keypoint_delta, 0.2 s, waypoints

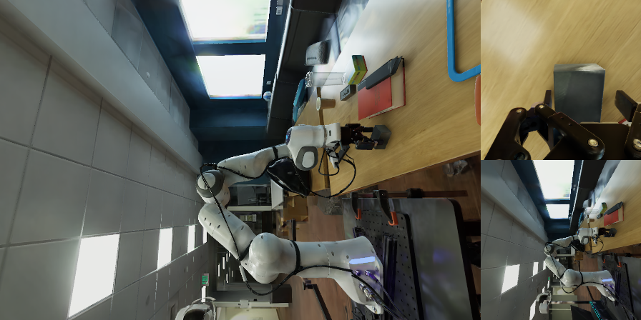R 856 491 -340, 2 100 1, 57 0 -82, 84. Camera 516, 96 -4 -28, 4 100 0

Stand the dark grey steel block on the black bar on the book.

R497503508491499501500500496
